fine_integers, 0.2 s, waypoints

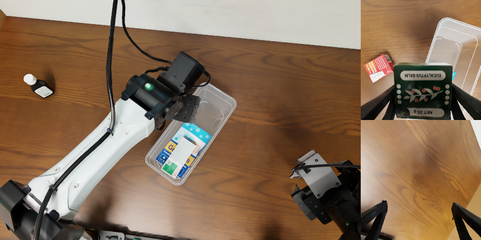R 232 -303 214, 49 -11 -86, 59 -69 43, 87. L 387 40 179, 35 -8 -93, -22 -98 0, 62. Camera 156 -1 761, 31 5 -95, 12 -99 -1
23171,-30339,21433,25638,10548,6148,8727,38687,4046,17894,30298,-3354,5607,6190

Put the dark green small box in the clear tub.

23175,-30320,21430,25644,10565,6136,8812,36528,-1169,13861,29584,-7014,4737,5537
